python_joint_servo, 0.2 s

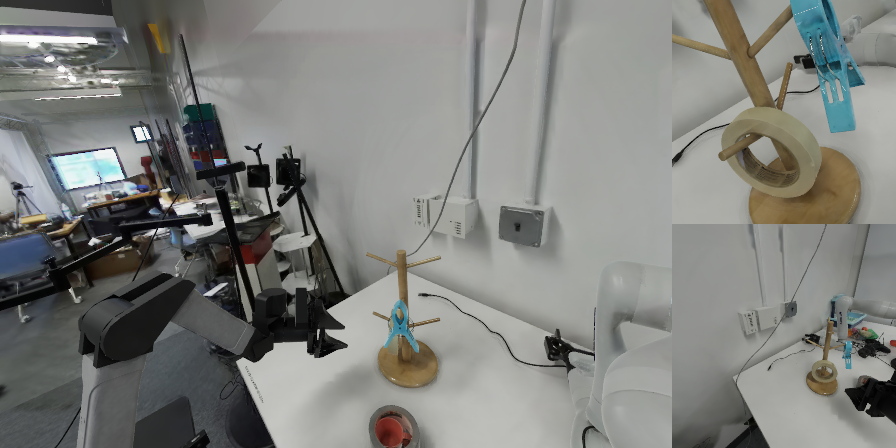R joints 23 115 54 42 48 34, 490 89 143, 87 -44 -21, -49 -81 -33, 47. Camera 213 -386 641, 51 79 -33, 81 -58 -13
arm.servo_j([0.404, 2.002, 0.945, 0.731, 0.844, 0.590])
arm.gripper.move(0.047)

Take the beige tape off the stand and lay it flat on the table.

arm.servo_j([0.438, 2.195, 1.056, 0.836, 1.013, 0.674])
